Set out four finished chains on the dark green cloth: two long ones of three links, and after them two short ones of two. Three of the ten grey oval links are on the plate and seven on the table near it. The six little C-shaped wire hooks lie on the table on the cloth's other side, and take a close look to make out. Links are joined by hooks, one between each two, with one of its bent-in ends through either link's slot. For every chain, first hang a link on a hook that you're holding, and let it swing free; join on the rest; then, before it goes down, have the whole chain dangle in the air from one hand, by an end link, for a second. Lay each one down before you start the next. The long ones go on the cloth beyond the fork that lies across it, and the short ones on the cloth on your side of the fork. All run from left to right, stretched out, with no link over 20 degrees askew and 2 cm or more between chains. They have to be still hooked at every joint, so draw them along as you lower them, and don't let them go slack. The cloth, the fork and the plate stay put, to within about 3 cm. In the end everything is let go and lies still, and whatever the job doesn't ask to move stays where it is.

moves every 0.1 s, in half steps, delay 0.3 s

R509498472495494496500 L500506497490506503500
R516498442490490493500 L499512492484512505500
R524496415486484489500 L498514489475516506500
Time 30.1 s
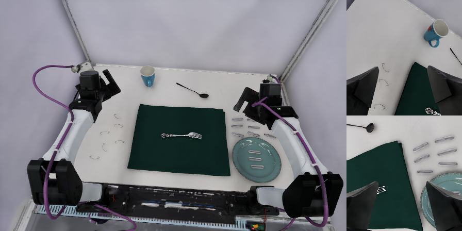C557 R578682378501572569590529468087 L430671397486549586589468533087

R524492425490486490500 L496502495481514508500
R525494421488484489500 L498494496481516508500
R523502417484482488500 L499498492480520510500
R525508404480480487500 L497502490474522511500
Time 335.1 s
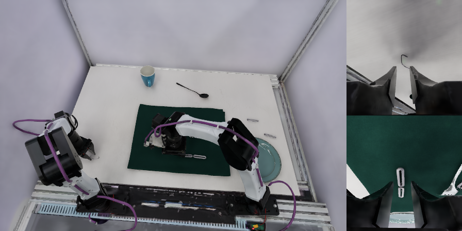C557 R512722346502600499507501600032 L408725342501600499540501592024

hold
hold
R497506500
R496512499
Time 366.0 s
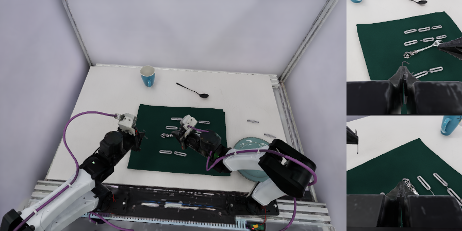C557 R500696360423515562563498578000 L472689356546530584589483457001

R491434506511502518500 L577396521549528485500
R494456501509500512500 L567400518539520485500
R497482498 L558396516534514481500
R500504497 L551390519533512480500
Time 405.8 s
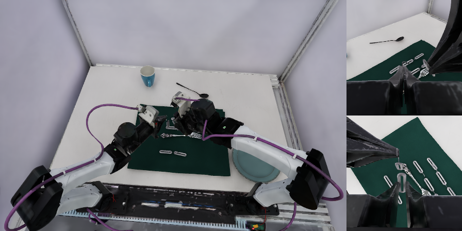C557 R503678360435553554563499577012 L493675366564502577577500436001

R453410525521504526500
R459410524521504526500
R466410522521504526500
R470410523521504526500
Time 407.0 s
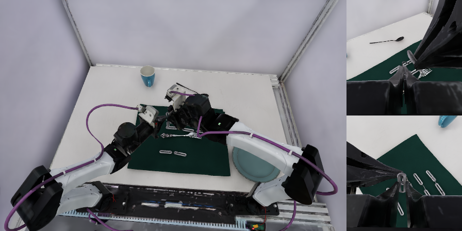C557 R496670363432545558565499576012 L493675366564502577577500436001

R502488501
R504494498
R504496498
R504496498
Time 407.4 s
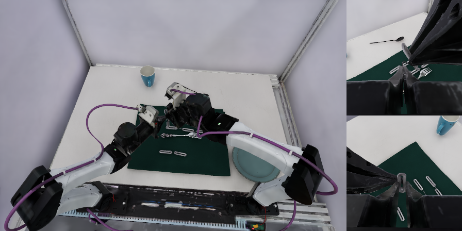C557 R495667364431541560565499576012 L493675366564502577577500436001

hold
R501504498
R500506497
R500506497
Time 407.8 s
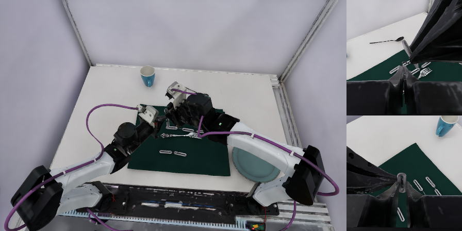C557 R495666364430540560565499576012 L493675366564502577577500436001

R501506498
R501506498
R501506498
R501506498
R501506498
R501506498
R501506498
R500508500 L498500499
R499508502
R497510500
R497512500
R498514503
R498518503
R494516508
R487512510
R486512512
R481510516
R480504517
R480500517
R485502514
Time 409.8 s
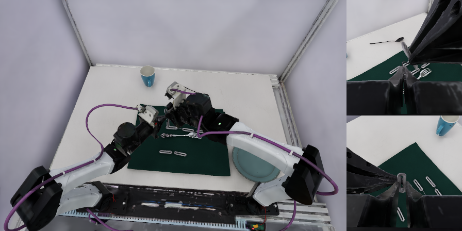C557 R495667364431541560565499576012 L493674366564502577577500436001

R490506510
R492508507 L498504499
R492508507
R494508505
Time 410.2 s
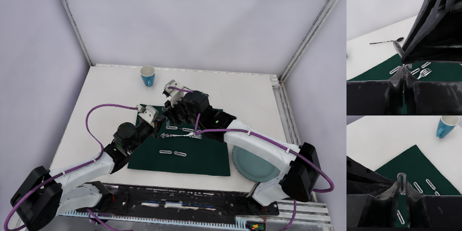C557 R493666366431540560565499576012 L493674366564502577577500436001

R496504505 L501504498
hold
hold
hold
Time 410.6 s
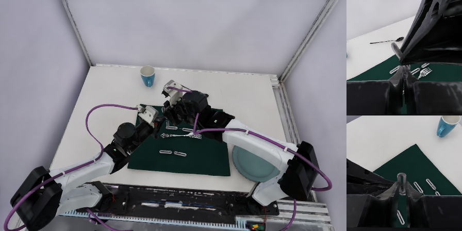C557 R492667366431541559565499576012 L493674366564502577577500436001

R499496502
hold
R499496502
R499496502
R499496502
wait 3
R496492502
R495488504
R494484505
R494484505
R497492500
hold
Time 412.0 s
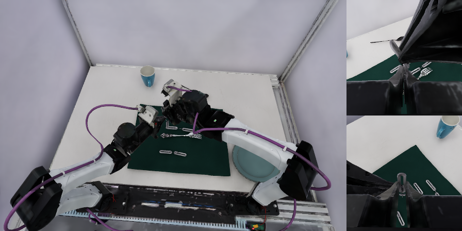C557 R491665367430540560565499576012 L493675366564503577577500436001

hold
hold
hold
hold
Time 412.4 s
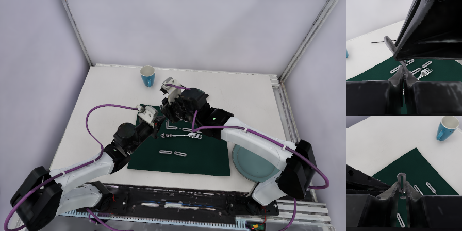C557 R490664368430540560565500576012 L493674366563502577577500437001

R504502498
hold
hold
hold
hold
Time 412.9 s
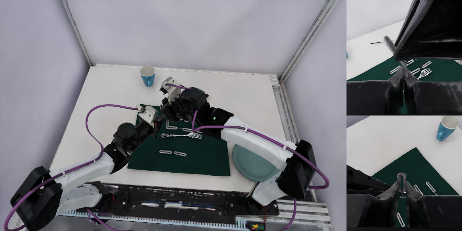C557 R491664368430540559565500576012 L493674366564502577577500436001

hold
L501502498499500502514
L500502500499500502510
L500502500497500500508
L495500504
L494500505
L492498507
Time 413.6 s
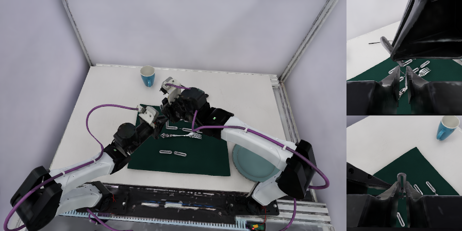C557 R491664367430540559565499576012 L494675365566502575575500434012

L485494496
L477494488
L472492477
L467498470
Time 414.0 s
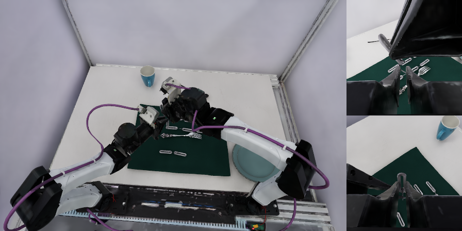C557 R491664367430540559565500576012 L494675365566504575575500434011

L454520468485488506500
L443536467469478514500
L427544477456470519500
L416544489449466521500
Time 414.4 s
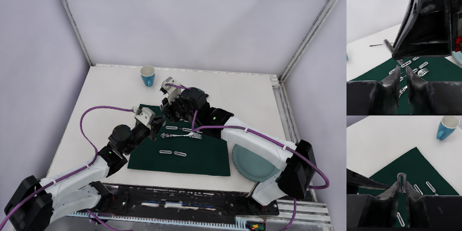C557 R491664367430540559565499576012 L491670362566499575575500434011

L401544508448462523500
L391554518445462523500
L410554512456470519500
L419550511457474517500
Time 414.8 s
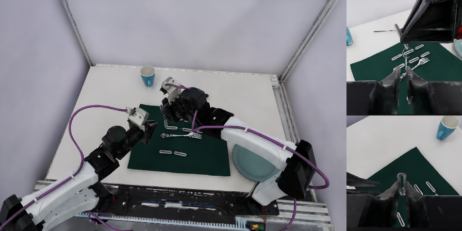C557 R491664367430540559565499576012 L483671358558514580581495442011

L426546512459480514500
L431536515463484512500
L423532522466482512500
L427530520466486512500
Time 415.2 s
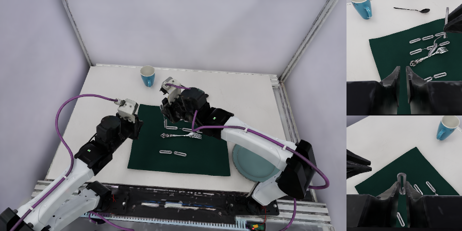C557 R491664367430540559565499576012 L467676361540538584591492460011

L429526521466486512500
R503502500496496492500 L423526525468486513500
R506504499493492482500 L423526525468488513500
R507502500491488476500 L423526525469488511500
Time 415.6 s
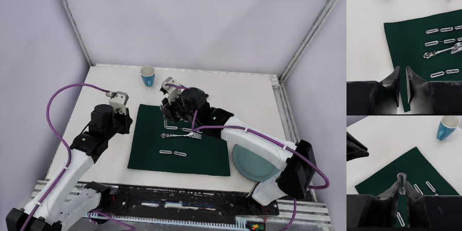C557 R491664367430541559565499576012 L456679366528551581596491472011

R516502502492484471500 L421526525468488513500
R528522503487484465500 L419524524468488513500
R537542501483484462500 L426522522469488511500
R551548496481482458500 L421522518468486513500
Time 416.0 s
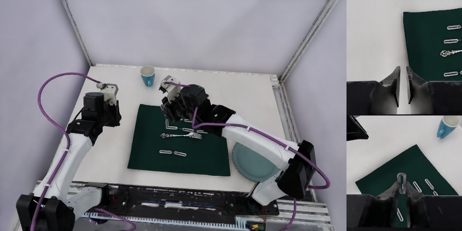C557 R492660367431545556562497578012 L441683372516566573599492486011

R562548491481480458500 L418524516465484513500
R557544491483482462500 L427522510468486513500
R567546488483480462500 L449518501476490512500
R574552486482480461500 L471516488484496508500
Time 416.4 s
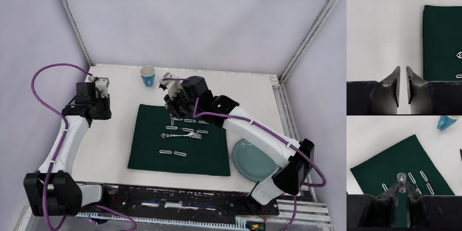C557 R498663367436559549556492583012 L430685377507577564600495495011

R570552487482480464500 L484508485490498507500
R574554488484482465500 L486504492495498506500
R575554487483480467500 L486502495496498505500
R578556484483480467500 L487502498498498506500
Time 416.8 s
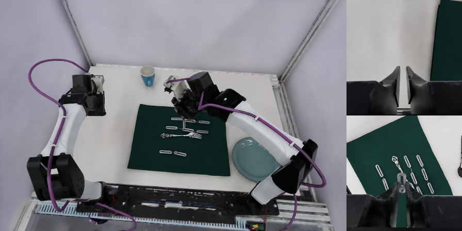C557 R509667365443571541549488587012 L425687377503582557600497499011

R583564483483480467500 L487500498
R583568480483480467500 L491500498
R587576475481478466500 L494500501
R565558477484482475500
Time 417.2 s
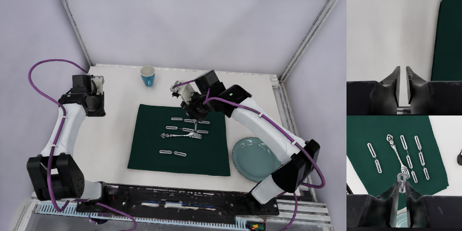C557 R519671365451580535542487590012 L424687377502583556600498499011

R564556475485482476500
R564556475485482476500
R575566474483482472500
R561552479484486478500
